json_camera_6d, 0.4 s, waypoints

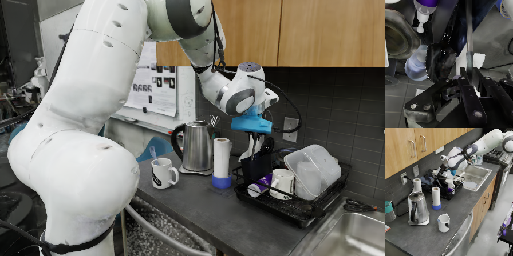R 259 35 1016, 24 66 71, -90 -12 42, 16. Camera 520, -1 -97 -25
{"arm": {"position": [0.259, 0.035, 1.016], "rotation": [-0.364, 0.740, -0.566, -0.900, -0.122, 0.420], "gripper": 0.016}}

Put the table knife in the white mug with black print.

{"arm": {"position": [0.231, -0.054, 0.949], "rotation": [-0.314, 0.862, -0.398, -0.884, -0.113, 0.453], "gripper": 0.000}}
